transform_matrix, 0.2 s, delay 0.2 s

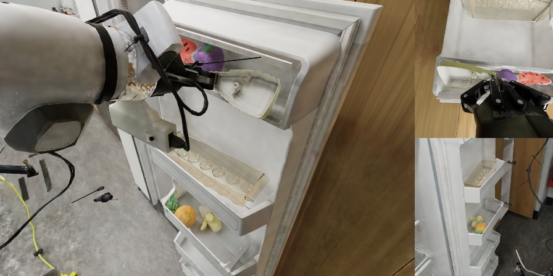R 711 -88 697, 88 15 -45, -21 97 -8, 10. Camera 438 -421 915, 47 60 -65, 77 -64 -3
matrix: -0.431 -0.210 0.878 0.711 -0.162 0.975 0.154 -0.088 -0.888 -0.076 -0.454 0.697; gripper: 0.010

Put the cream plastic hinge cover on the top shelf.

matrix: -0.431 -0.204 0.879 0.745 -0.163 0.976 0.147 -0.089 -0.887 -0.080 -0.454 0.704; gripper: 0.000
